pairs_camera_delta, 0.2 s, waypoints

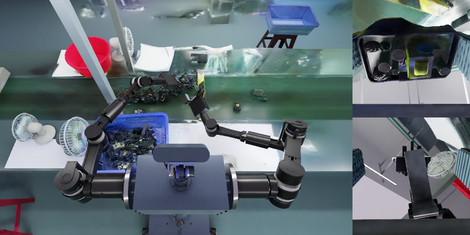R 95 -180 1300, -30 -75 59, -65 61 45, 81. L 55 -243 1339, 65 -14 74, -53 -78 32, 74. Camera 1266, -1 -49 -87

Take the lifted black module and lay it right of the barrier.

R: position x=+0 y=+0 z=+0 rotation rx=+0.1 ry=-0.1 rz=-0.1 grip=+3 | L: position x=+8 y=+6 z=-3 rotation rx=+0.0 ry=+0.4 rz=+0.9 grip=-7
